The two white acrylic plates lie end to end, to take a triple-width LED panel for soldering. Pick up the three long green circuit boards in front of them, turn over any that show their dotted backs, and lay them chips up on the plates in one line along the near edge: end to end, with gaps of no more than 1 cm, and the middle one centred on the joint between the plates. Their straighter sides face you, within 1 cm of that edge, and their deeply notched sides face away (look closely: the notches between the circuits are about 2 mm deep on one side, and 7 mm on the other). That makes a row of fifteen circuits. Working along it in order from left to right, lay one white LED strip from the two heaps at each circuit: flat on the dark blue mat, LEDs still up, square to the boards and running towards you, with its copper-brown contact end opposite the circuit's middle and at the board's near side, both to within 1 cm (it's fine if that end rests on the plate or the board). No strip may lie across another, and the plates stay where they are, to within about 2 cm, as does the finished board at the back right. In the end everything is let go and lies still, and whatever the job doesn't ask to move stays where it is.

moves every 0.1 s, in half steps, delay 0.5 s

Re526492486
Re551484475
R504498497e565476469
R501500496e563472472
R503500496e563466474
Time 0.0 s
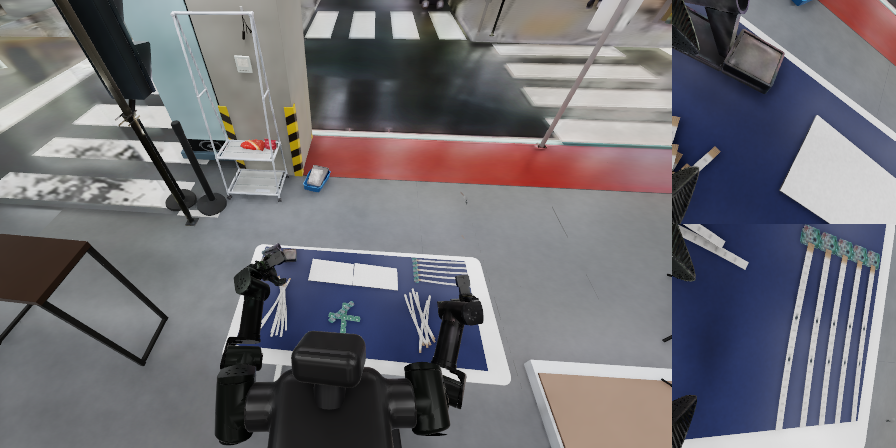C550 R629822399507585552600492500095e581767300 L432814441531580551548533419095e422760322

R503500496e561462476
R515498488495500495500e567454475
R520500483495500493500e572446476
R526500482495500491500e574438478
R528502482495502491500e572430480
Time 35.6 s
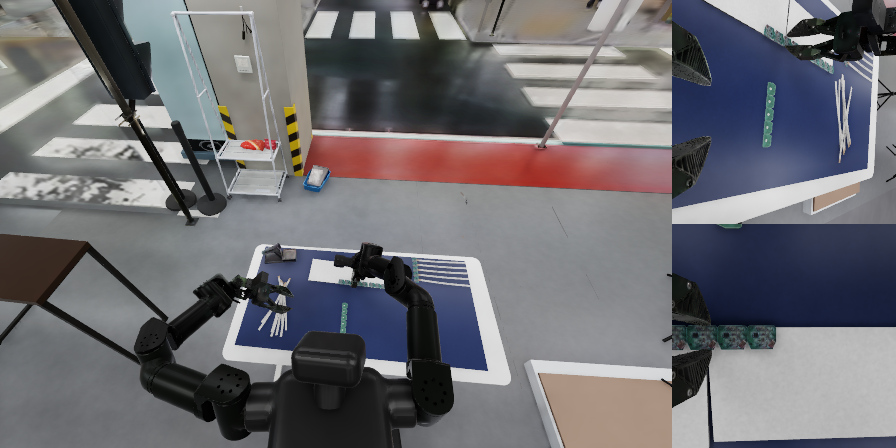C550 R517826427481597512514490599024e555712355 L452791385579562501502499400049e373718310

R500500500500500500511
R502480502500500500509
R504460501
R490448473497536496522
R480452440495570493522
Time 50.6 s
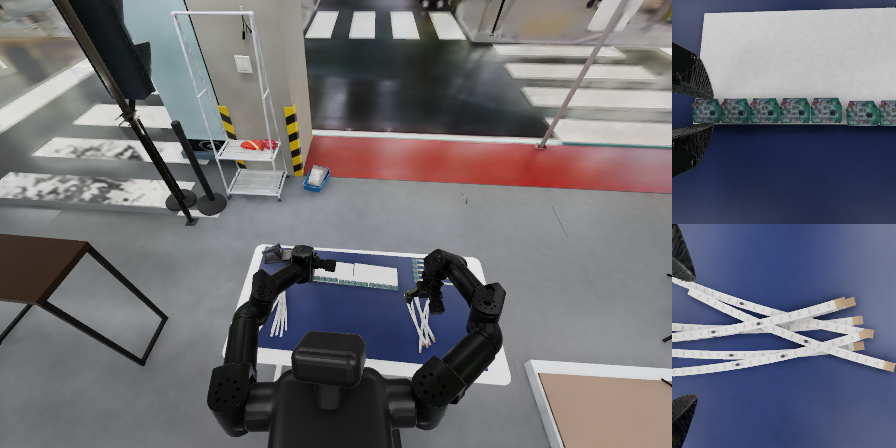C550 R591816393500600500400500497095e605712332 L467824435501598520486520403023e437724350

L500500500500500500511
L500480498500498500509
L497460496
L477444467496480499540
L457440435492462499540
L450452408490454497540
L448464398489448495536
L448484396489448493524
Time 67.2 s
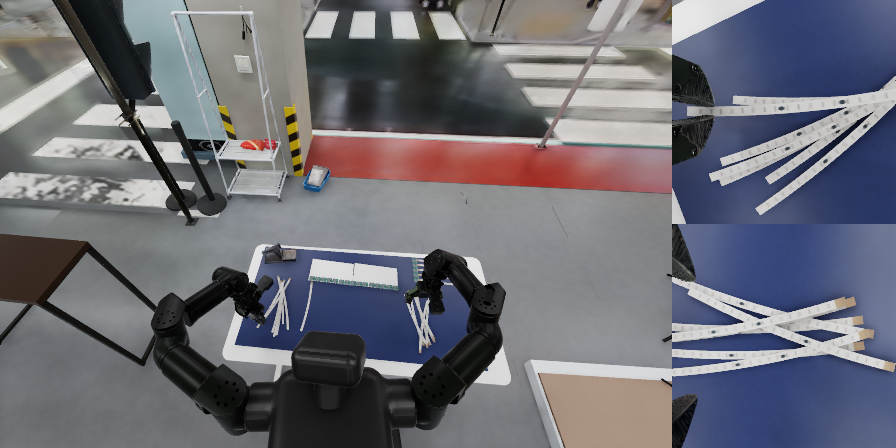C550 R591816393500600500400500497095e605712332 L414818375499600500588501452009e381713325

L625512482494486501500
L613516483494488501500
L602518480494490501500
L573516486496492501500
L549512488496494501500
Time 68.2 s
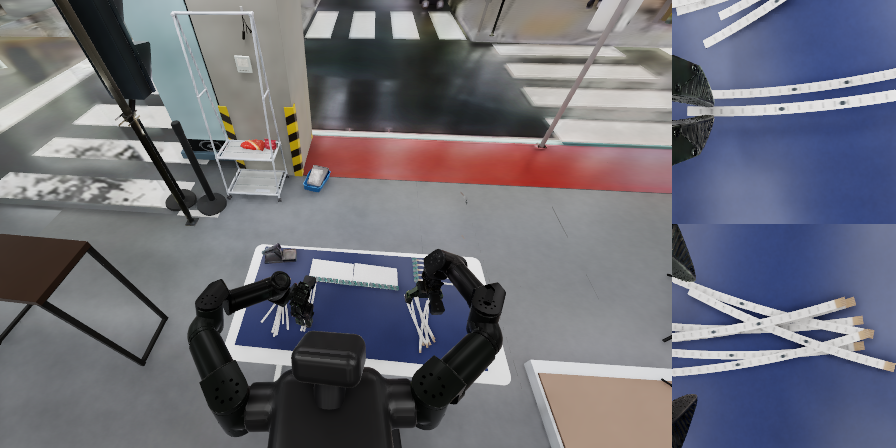C550 R591816393500600500400500497095e605712332 L463820371499600494597500475009e401720341

L500516502
L501534504
L501536504500498500500
L501530504
L501516510
L501508510
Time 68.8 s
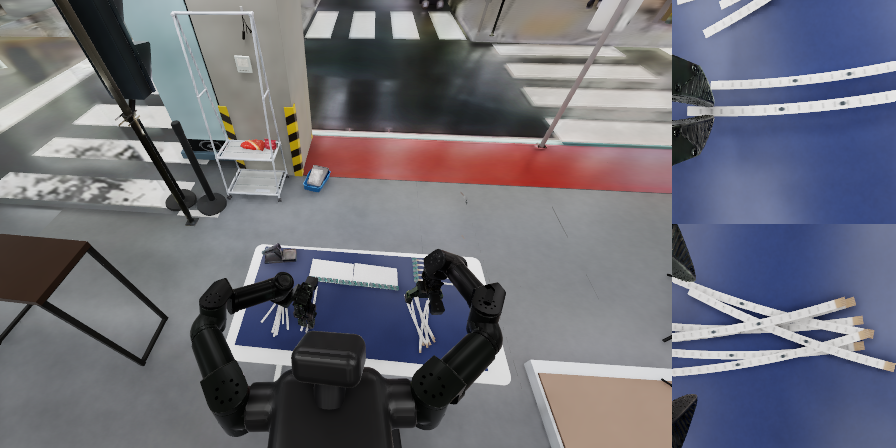C550 R591816393500600500400500497095e605712332 L465821371498600493597500476009e403720342

L503504506500500500506
L500506502500500500506
L500504498500500500505
L500504498
L501504496
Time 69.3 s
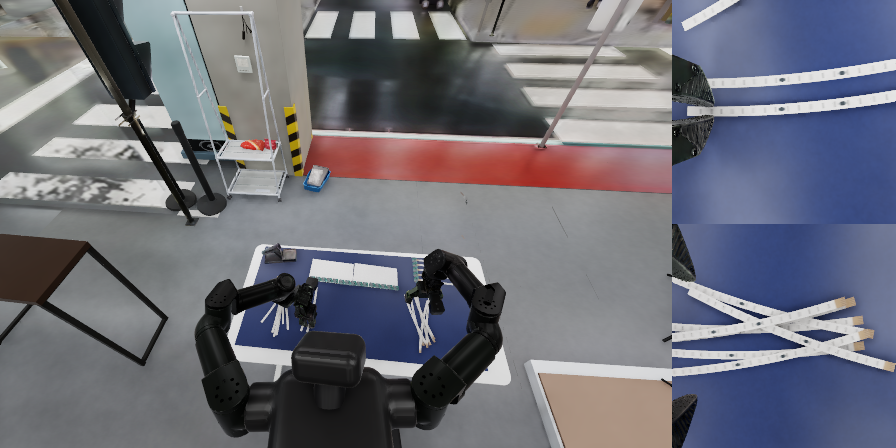C550 R591816393500600500400500497095e605712332 L465827373499600493597500477009e406723342

L499502496
L499502496
L499502496
hold
hold
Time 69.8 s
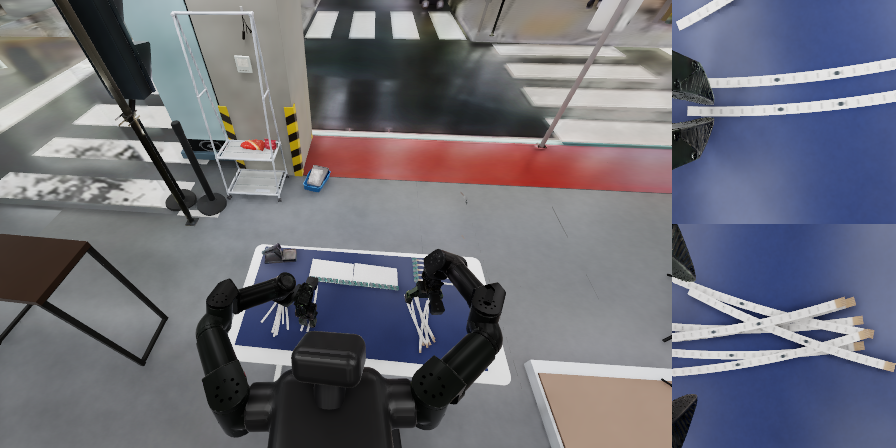C550 R591816393500600500400500497095e605712332 L466827374499600494597500477014e406723342

hold
L498482500
L496464501
L456454506504484499526
L419454511508468499526
L390474508508460499520
L396488508510462499508
L420500504506472499500
L448504501504482497500
L480502503502490498500
L492500501
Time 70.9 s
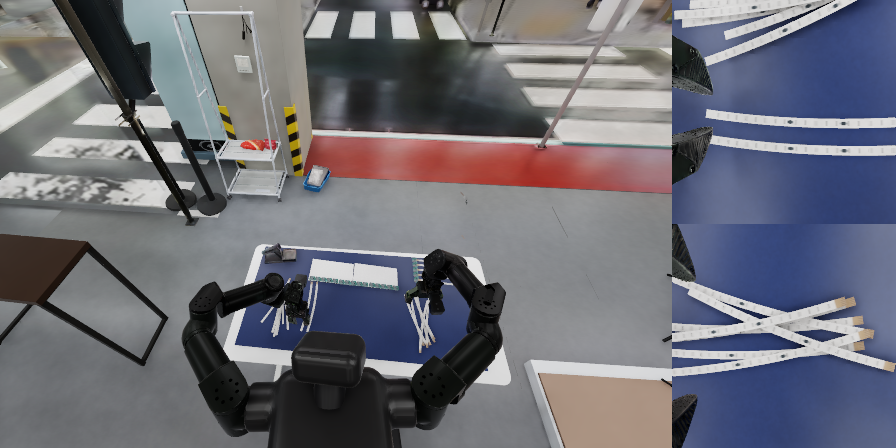C550 R591816393500600500400500497095e605712332 L454820374499600496600501491034e396719337

hold
L502498502
L502498502
L503496504
L502498502
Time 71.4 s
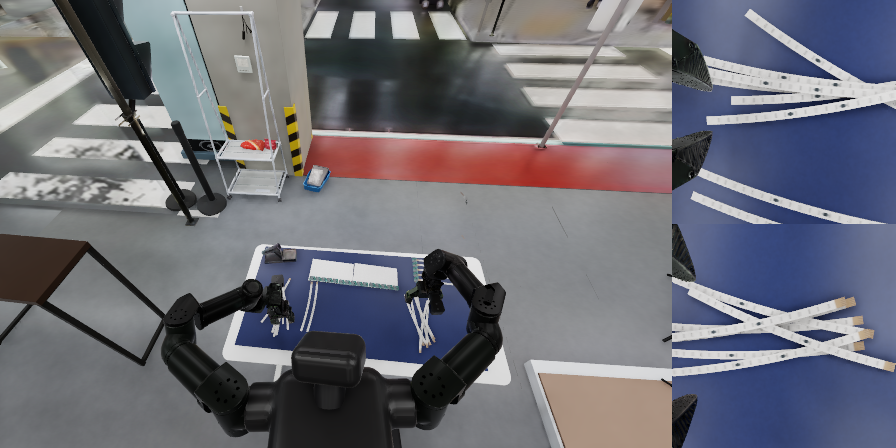C550 R591816393500600500400500497095e605712332 L439820375500600500600500509039e384718327

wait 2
L508516503502496500479
L517532504502490500479
L514540498498494500483
L503536496498498500493
L497524496500500500494
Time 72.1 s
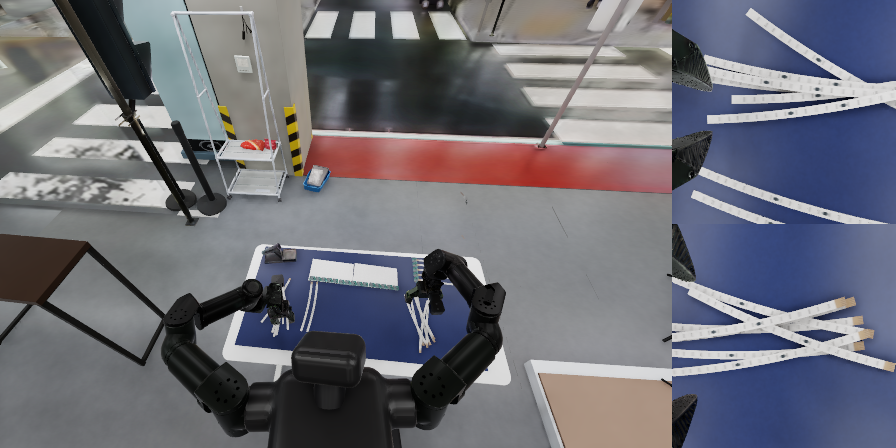C550 R591816393500600500400500497095e605712332 L440820375500600500600500510039e384718327

L497516494
L498508498500500500489
L498506498498500502491
L500504498498500500493
L502504498
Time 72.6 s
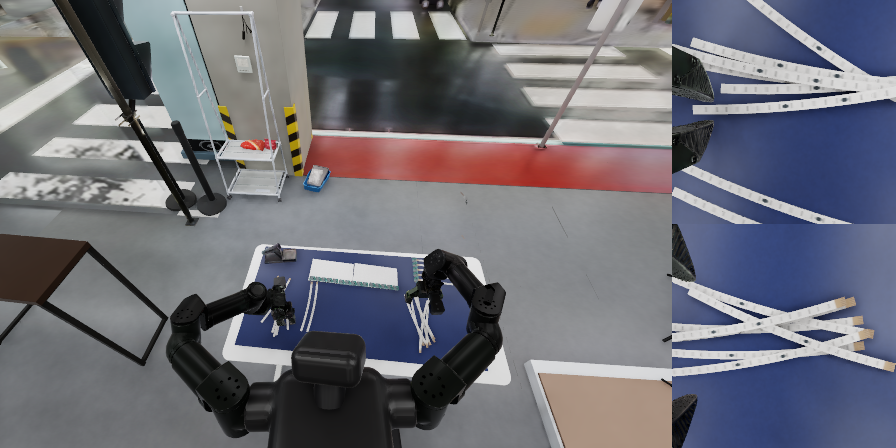C550 R591816393500600500400500497095e605712332 L442826376500600501599500514019e386721328

L501486496
L501468496
L498456500
L499454504
L499472504
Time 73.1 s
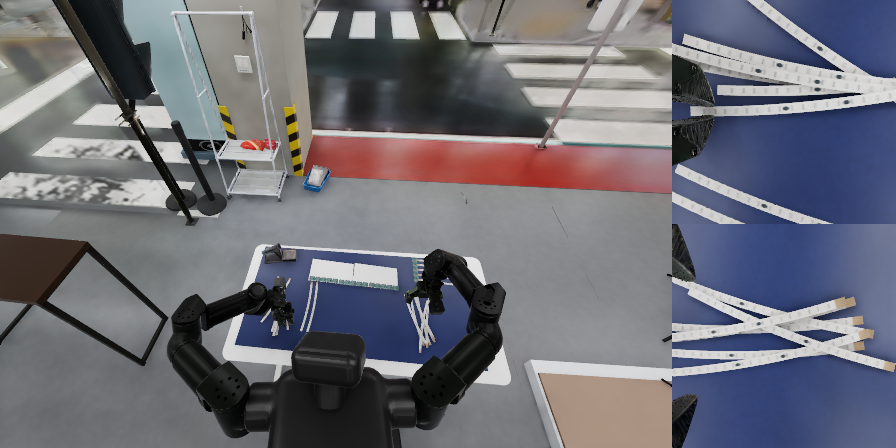C550 R591816393500600500400500497095e605712332 L442827376500600500599500514009e386721329

L500490502
hold
hold
hold
hold
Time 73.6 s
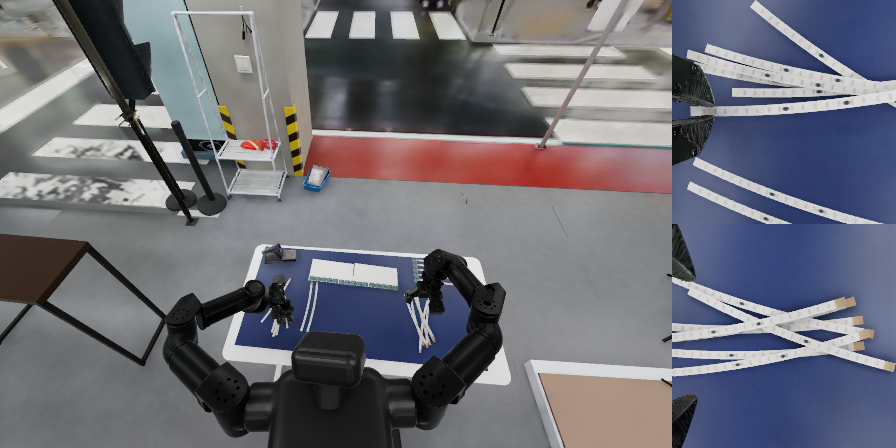C550 R591816393500600500400500497095e605712332 L442820375500600499599500514009e385719328

L514496496500506500500
L531494494498512500500
L567490487498524500500
L590490482496532501500
L610502477494540499500
L616514477494542501500
L589536484496532501500
L559552492496522501500
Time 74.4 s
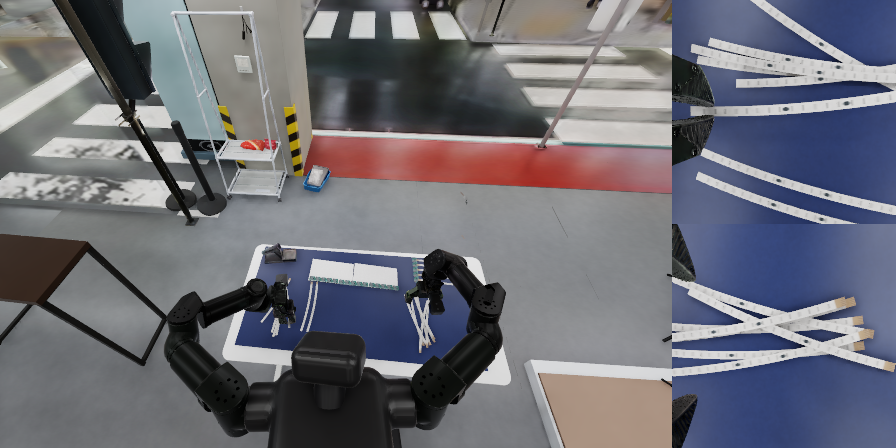C550 R591816393500600500400500497095e605712332 L445819374500600499599500511009e386718329

L520548501496508503500
L511530505
L502514512
L501508510
L501504506
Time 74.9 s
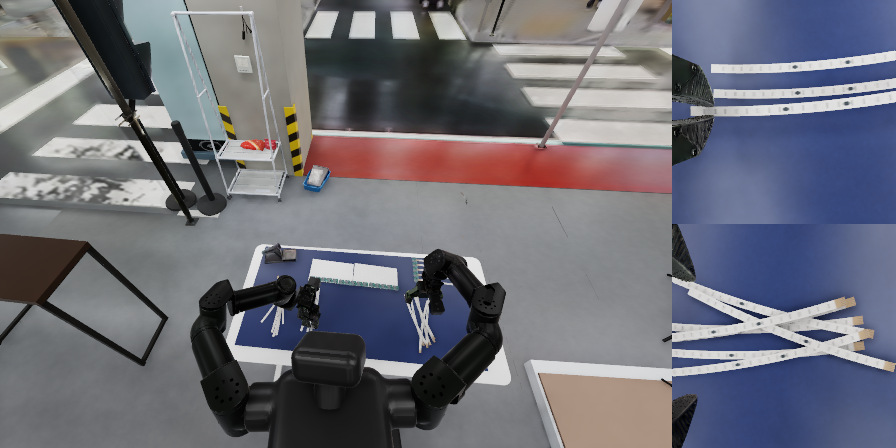C550 R591816393500600500400500497095e605712332 L470821370499600495598499478009e403721342

hold
hold
hold
hold
hold
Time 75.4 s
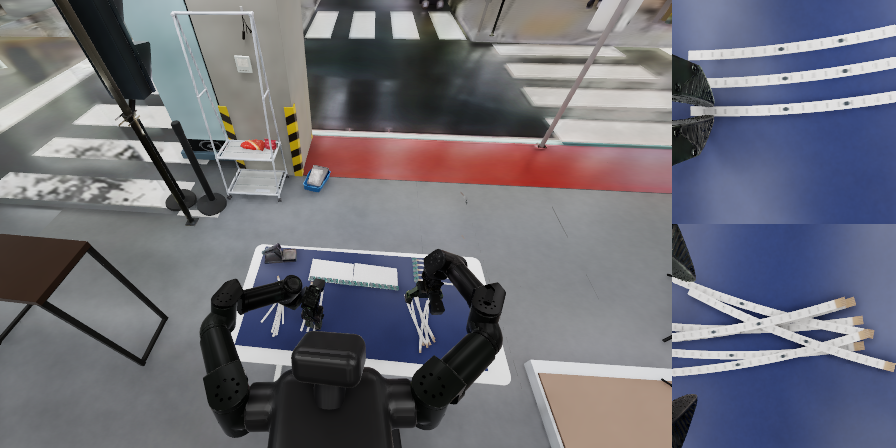C550 R591816393500600500400500497095e605712332 L472827372499600494597500477009e409724344

L502500500500500500508
L502500500500500500508
L496480503500502500507
L492460503
L451456529504506499524
L416464549506512497524
L384474568506512499519
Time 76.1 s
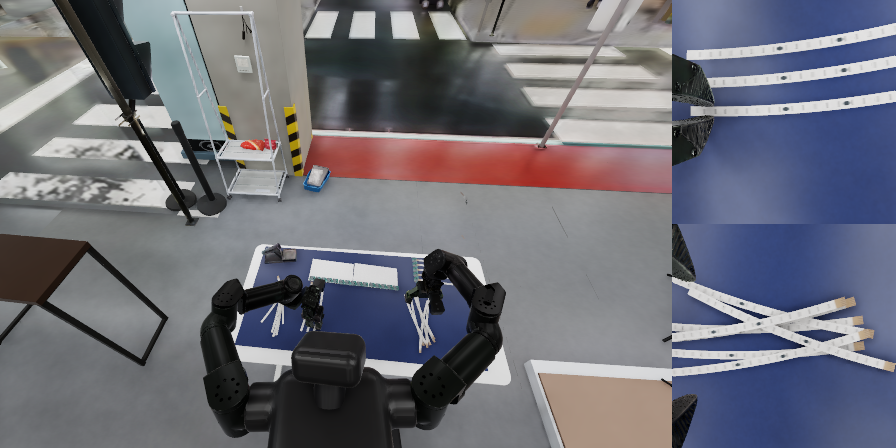C550 R591816393500600500400500497095e605712332 L472827372498600494597500476009e410724344

L378478570506512499508
L376488573506512499500
L376492573506514499500
L384498566504512501500
L391500563504512501500
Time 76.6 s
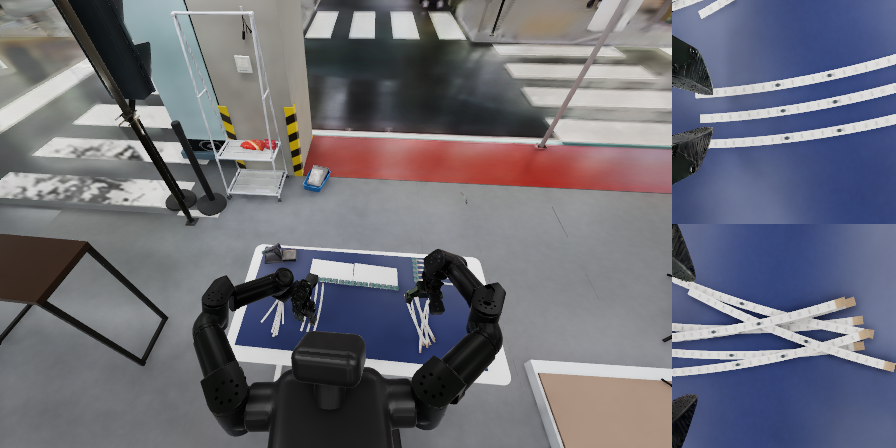C550 R591816393500600500400500497095e605712332 L461820377499600495595499468035e404719343

L423502544504508499500
L445502529504506499500
L474502514
L487500506e502488502
Le503490504
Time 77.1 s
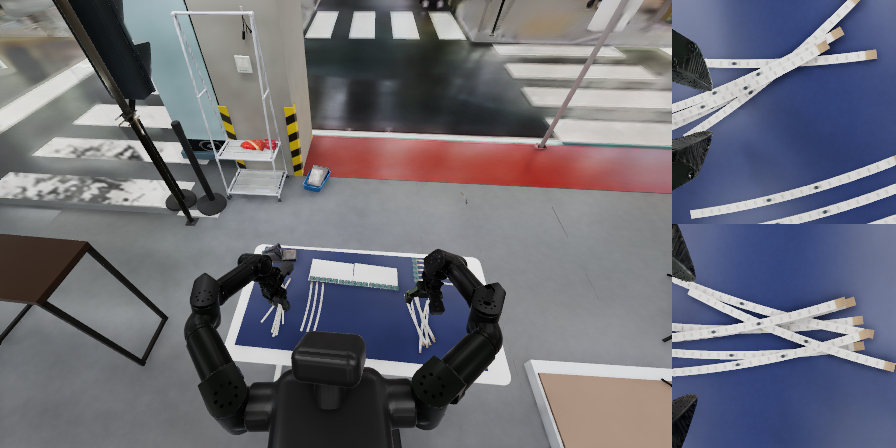C550 R591816393500600500400500497095e605712332 L431819393500600498590499456039e400713342

hold
hold
L504498501
hold
L506498481500494500500
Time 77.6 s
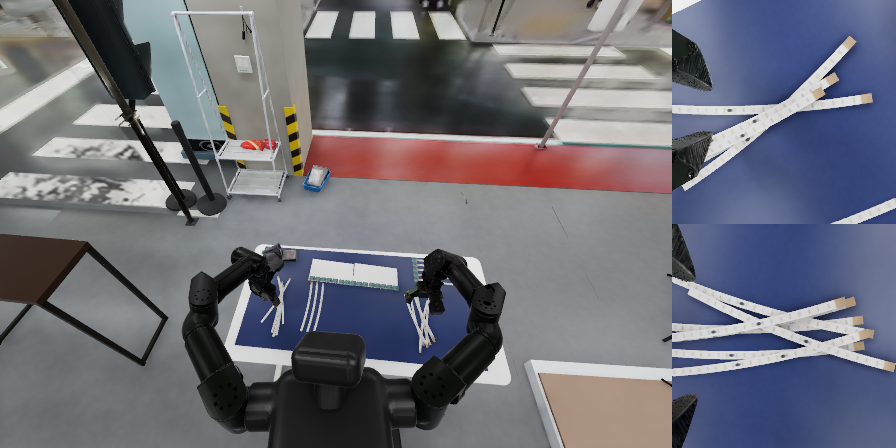C550 R591816393500600500400500497095e605712332 L422820398500600500588500452039e399711341

L507498461500488500500
L510502420498478500500
L514504393498470500500
L516506379497470496500
L514506379498470498500
L510504406498478498500
L507506430496486499500
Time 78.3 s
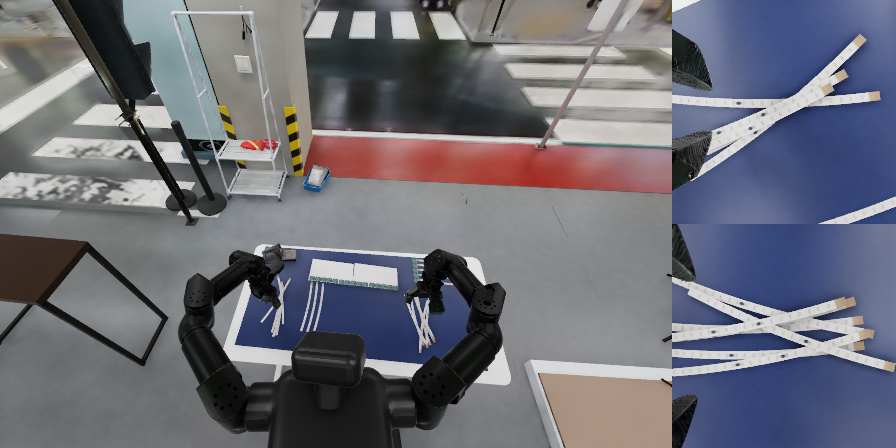C550 R591816393500600500400500497095e605712332 L423819393499600501591501458039e395711338

L500504468498492500500
L498504484
L496502497
L496502497
L496502497
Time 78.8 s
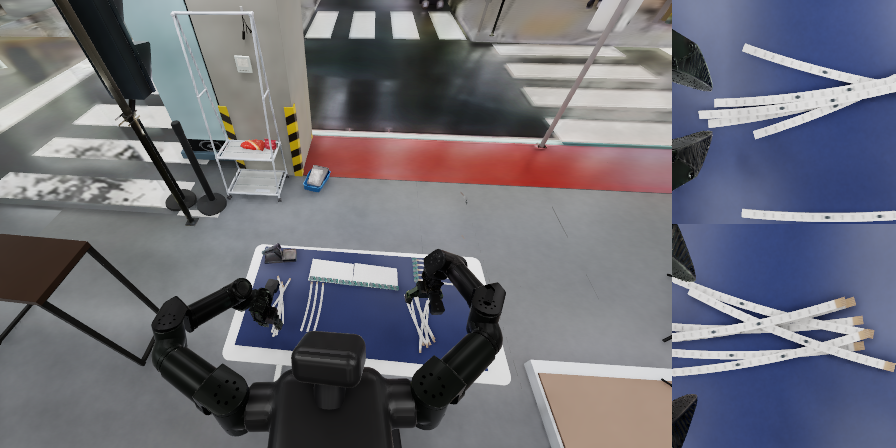C550 R591816393500600500400500497095e605712332 L427819370500600501598500479039e379714323

L497502496
hold
hold
hold
hold
L502516512500498500478
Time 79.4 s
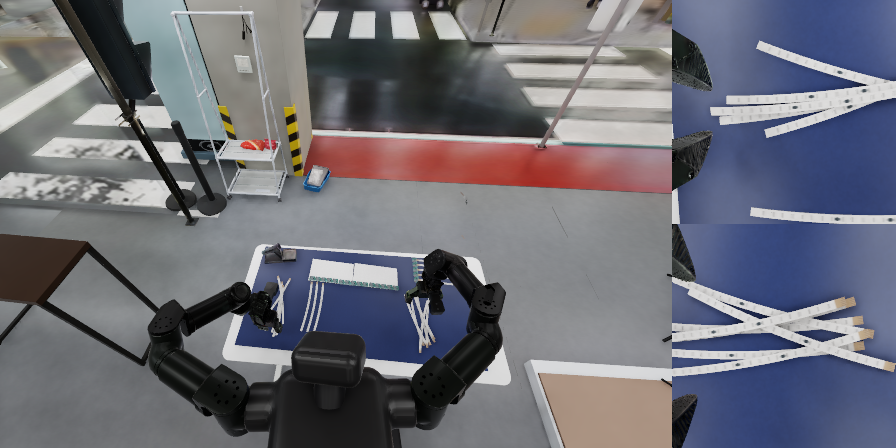C550 R591816393500600500400500497095e605712332 L427819366500600500598500482039e378715320

L503530522500496500478
L504536516500498500483
L503534506500500500493
L500522500
L500510500
L503504504
L503502504
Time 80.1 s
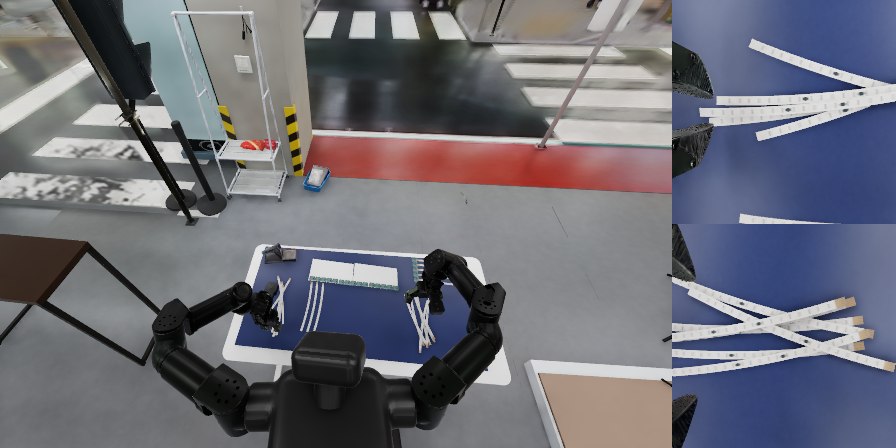C550 R591816393500600500400500497095e605712332 L428823368500600500599500484022e379716322

hold
hold
L503500504502500500489
L502502502502500500489
L502500502500500500490
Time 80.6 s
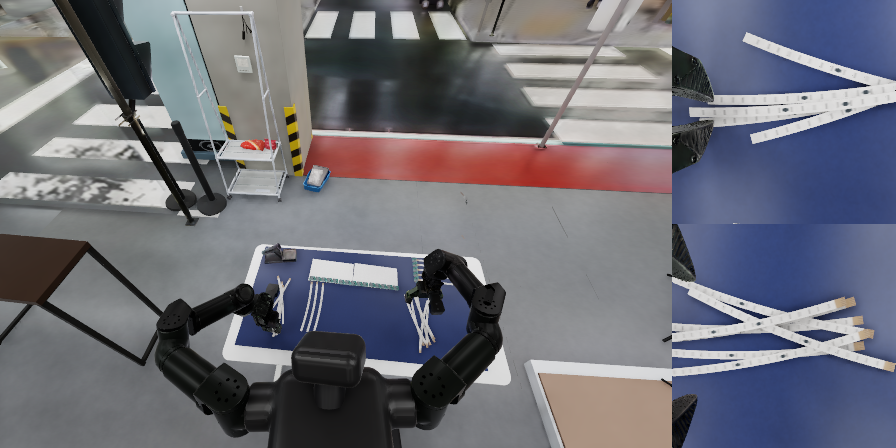C550 R591816393500600500400500497095e605712332 L428827368500600500599500484018e380717323

L500502502500500500495
L502484500
L502466500
L500454502
L499454506
L501470506
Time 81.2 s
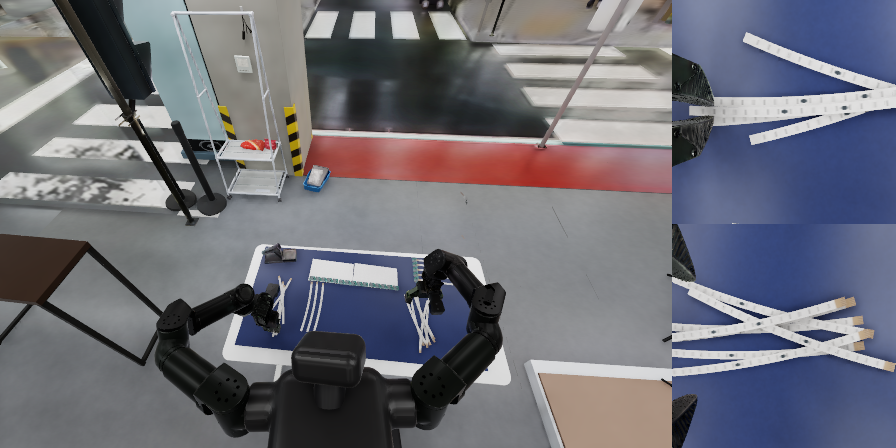C550 R591816393500600500400500497095e605712332 L427827368500600500599500484010e380717323

L501486504
L498494502
L498496502
L498496502
L498496502
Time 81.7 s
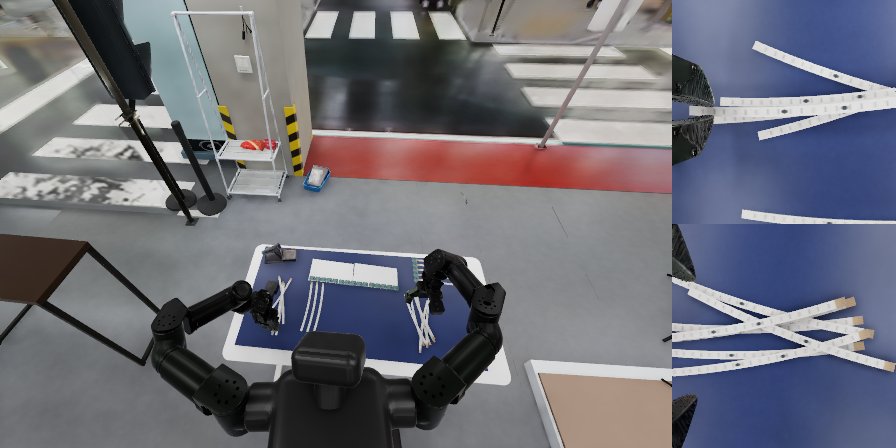C550 R591816393500600500400500497095e605712332 L428820368500600500599500484009e379715322

L500496502
hold
hold
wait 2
L520498501
L540494501
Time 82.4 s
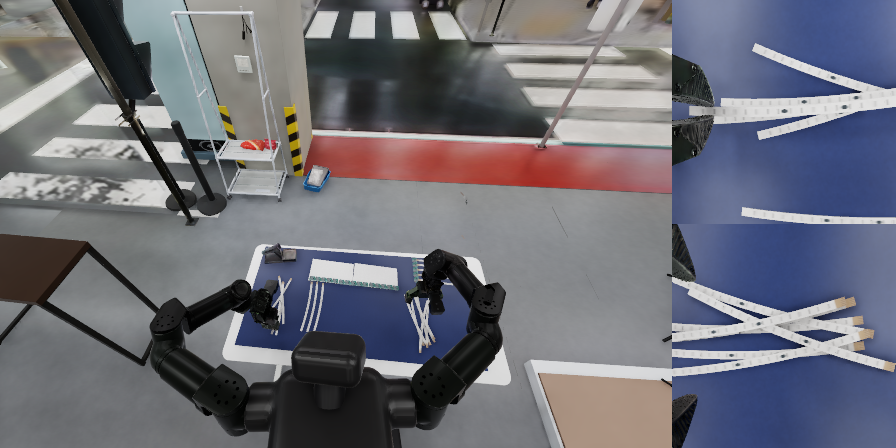C550 R591816393500600500400500497095e605712332 L428819368500600500599500484009e379714322

L583492499498504500500
L607490498496506501500
L630494495496508499500
L632500495496508499500
L636512492496508501500
L634522492496506501500
L612540493496506501500
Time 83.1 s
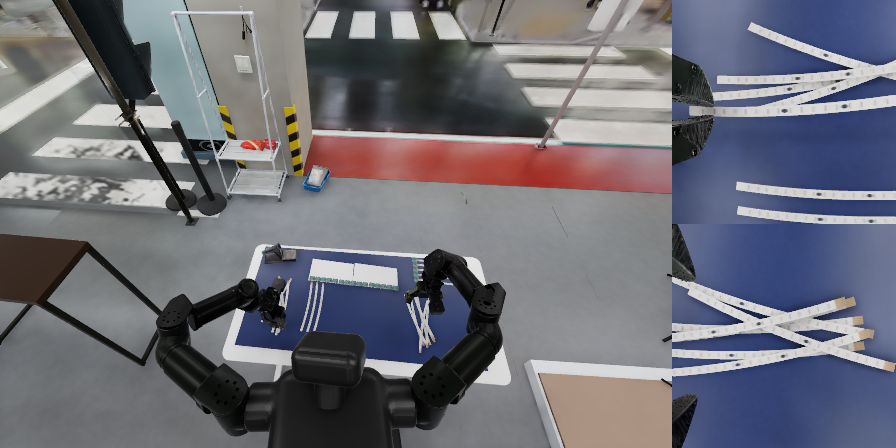C550 R591816393500600500400500497095e605712332 L435817369499600500599501485009e381715325

L588554496
L547550502
L517540504
L500524512
L501512510
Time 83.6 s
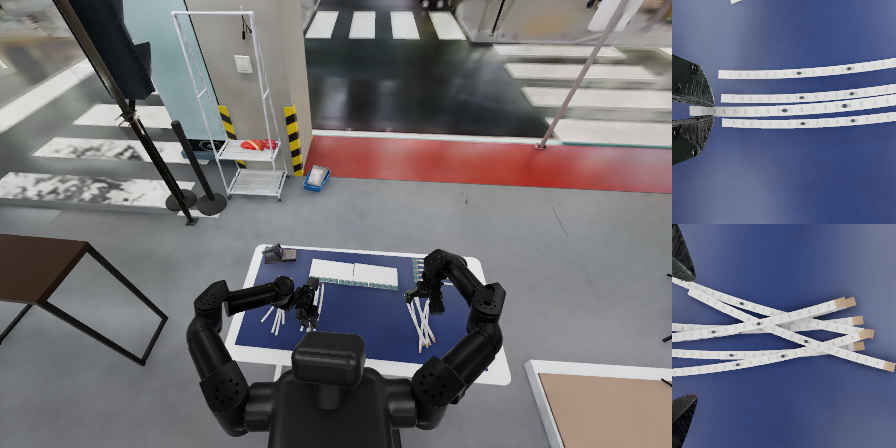C550 R591816393500600500400500497095e605712332 L471818369500600497598500479009e401720341

L503504506
hold
hold
hold
hold
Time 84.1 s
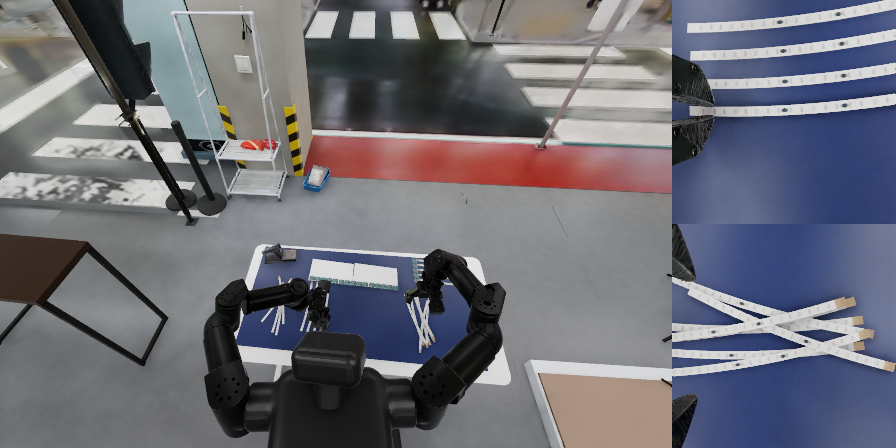C550 R591816393500600500400500497095e605712332 L479826371499600497598500478009e412725345

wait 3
L500502498500500500508
L500500500500500500508
L496482501500500500507
L494462499
L450458503500500500524
L410464506502498500524
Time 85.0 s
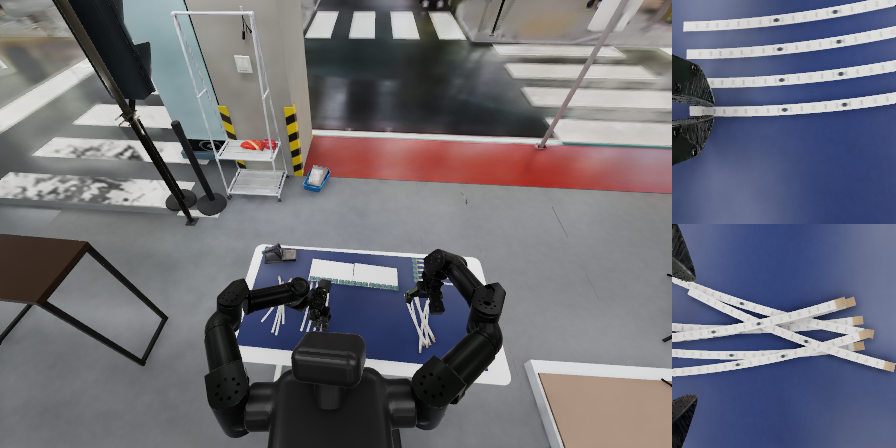C550 R591816393500600500400500497095e605712332 L480827371499600496597500478009e413725345

L376476508504494499519
L370482505504496499508
L363492504504496499500
L365498504504494499500
L371504501502494500500
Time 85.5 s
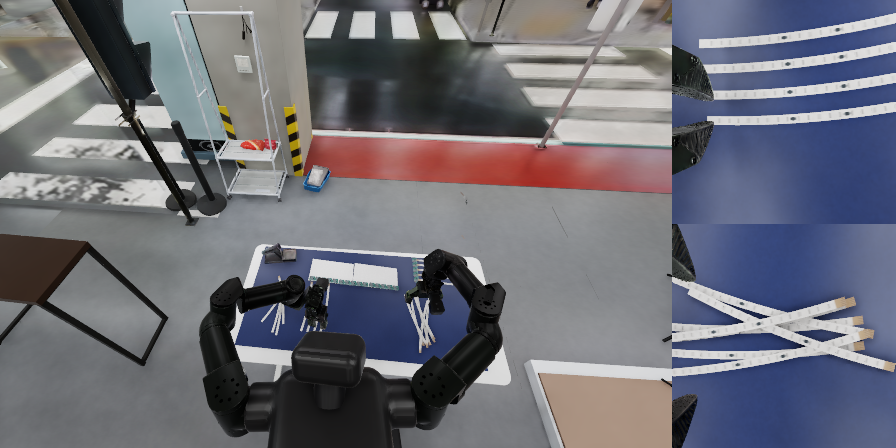C550 R591816393500600500400500497095e605712332 L474821371499600496597500477026e407722343

L381506501
L412506504
L438506504502496502500
L474502501
L488500500
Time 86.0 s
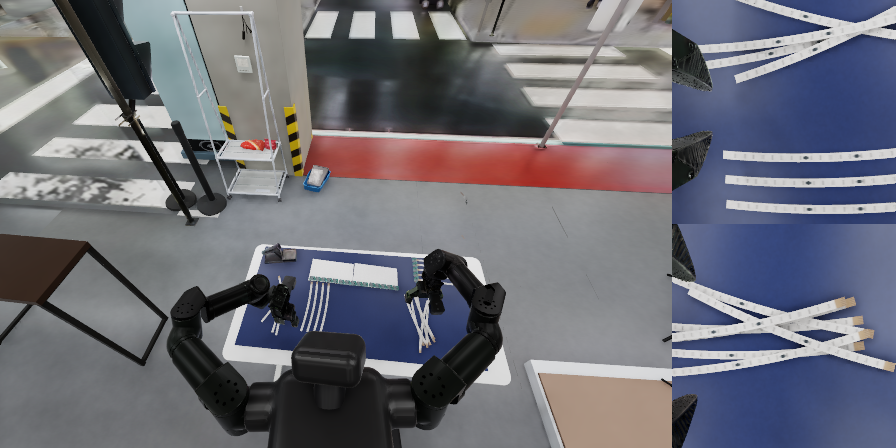C550 R591816393500600500400500497095e605712332 L442818372500600499598499480039e387716331

hold
hold
L503504520500498500478
L507506539500496500478
L514514559500496500483
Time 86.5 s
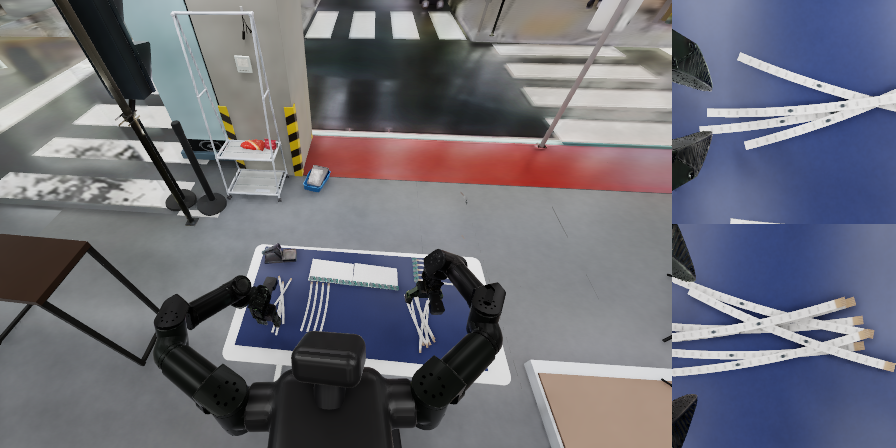C550 R591816393500600500400500497095e605712332 L425820372500600500598500482039e381714324

L515518565500494500493
L511516551
L505522522
L500530502
L497524494
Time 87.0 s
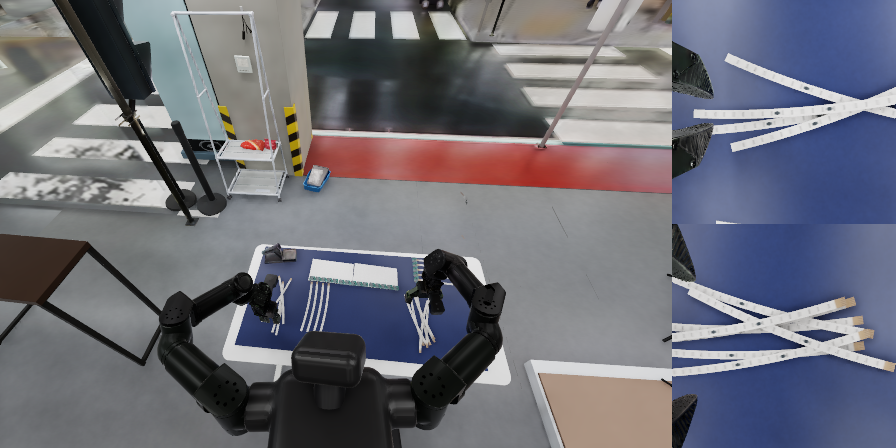C550 R591816393500600500400500497095e605712332 L426821377500600500599500483022e383714327

L499514496
L500506500
L500504498
hold
hold
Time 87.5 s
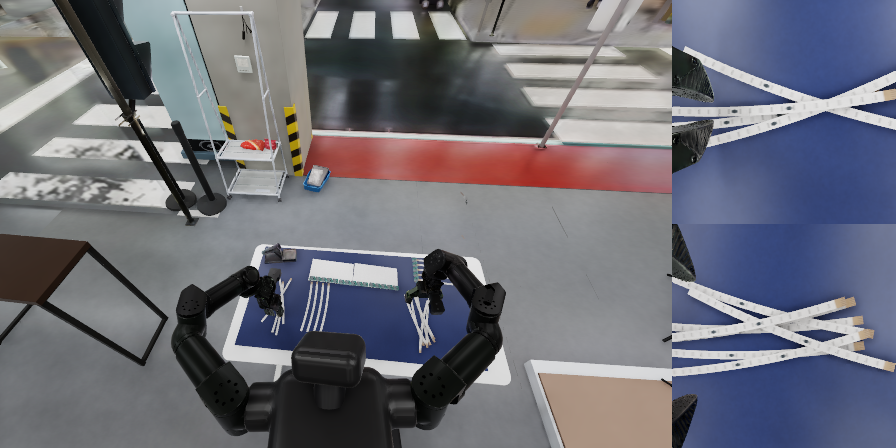C550 R591816393500600500400500497095e605712332 L428825386500600500599500485018e391716334

L500504498500500500488
L500502498500500500488
L502500498500500500492
hold
L498484500
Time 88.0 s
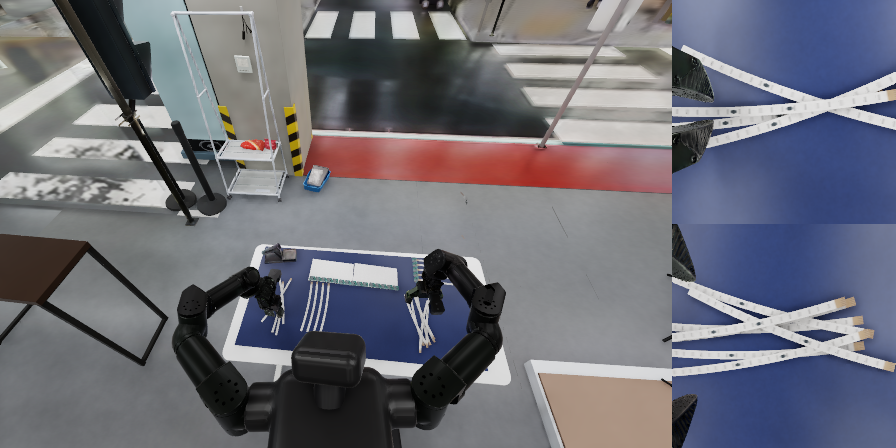C550 R591816393500600500400500497095e605712332 L428826386500600500599500486018e391717334

L498466500
L501454504
L503452508
L505470507
L503486508
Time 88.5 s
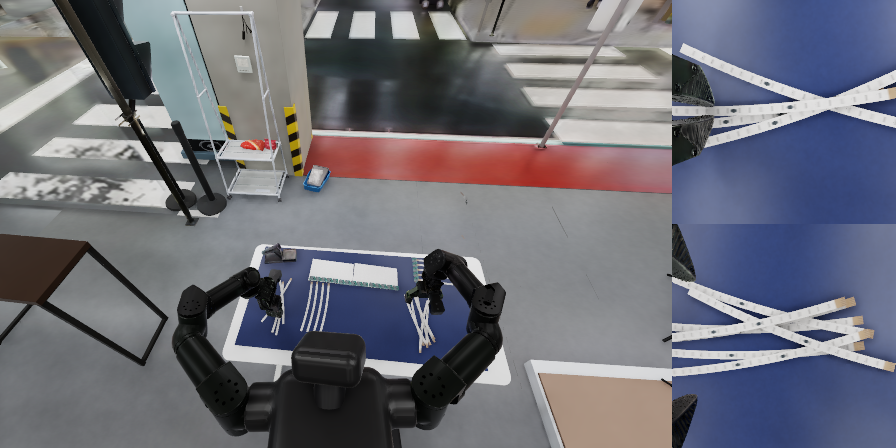C550 R591816393500600500400500497095e605712332 L428827385500600500599500485009e391717334

L503494504
L503494504
L503494504
L503496504
L502496502
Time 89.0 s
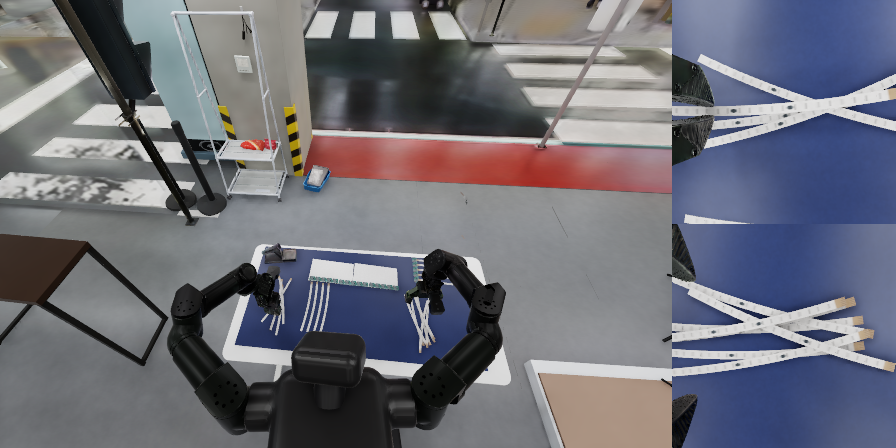C550 R591816393500600500400500497095e605712332 L428819385500600500599500486009e389714333

hold
hold
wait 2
L520498499
L538496497
L578494492498504498500
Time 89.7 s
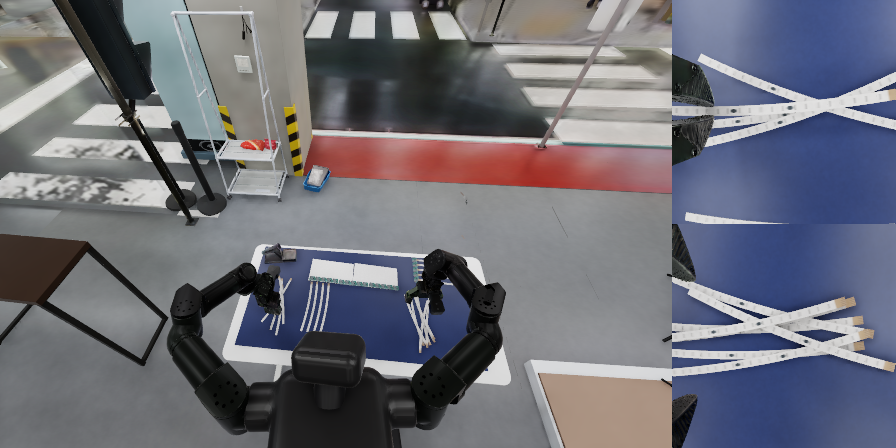C550 R591816393500600500400500497095e605712332 L428818385500600500599500485009e389714333

L601492487
L625494484496506501500
L628498479496506501500
L634506478496506499500
L630510479496506501500
L631518481496506501500
L631524481
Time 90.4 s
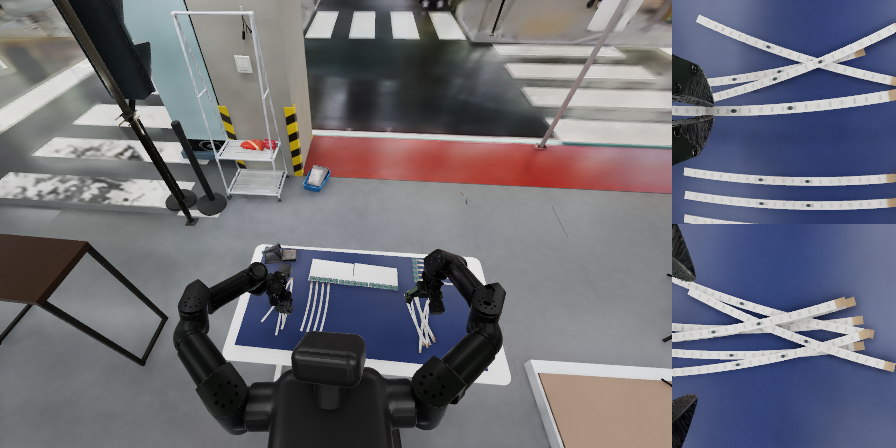C550 R591816393500600500400500497095e605712332 L443816385500600500599500486009e394714337

L603542484
L579554488498504500500
L538548499
L515536504
L500520512
